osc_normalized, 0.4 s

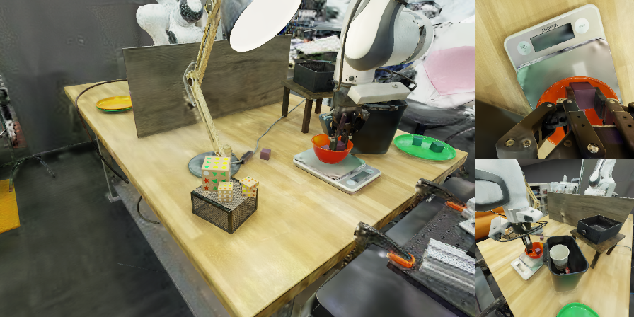R 397 -40 87, -1 1 -100, 34 94 1, 27. Camera 35 587 423, 68 -54 -49, -61 -79 1

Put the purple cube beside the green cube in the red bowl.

[0.002, 0.000, -0.062, 0.000, 0.000, 0.000, 1.00]
